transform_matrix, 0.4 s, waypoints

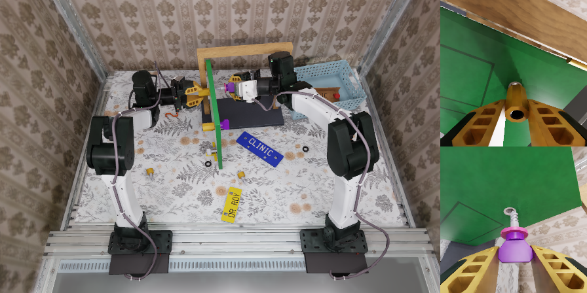R 456 3 231, 29 90 -32, 62 7 78, 33. L 434 111 229, 13 -99 0, 38 4 92, 24. Camera -181 22 950, 49 3 -87, 0 -100 -3
right matrix: -0.727 0.624 0.288 0.456 0.421 0.074 0.904 0.003 0.543 0.778 -0.316 0.231; gripper: 0.033
left matrix: 0.915 0.382 0.126 0.434 0.118 0.045 -0.992 0.111 -0.385 0.923 -0.004 0.229; gripper: 0.024

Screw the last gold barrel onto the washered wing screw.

right matrix: -0.717 0.634 0.288 0.456 0.427 0.074 0.901 0.003 0.550 0.769 -0.324 0.224; gripper: 0.000
left matrix: 0.917 0.377 0.130 0.438 0.121 0.047 -0.992 0.111 -0.380 0.925 -0.002 0.227; gripper: 0.000
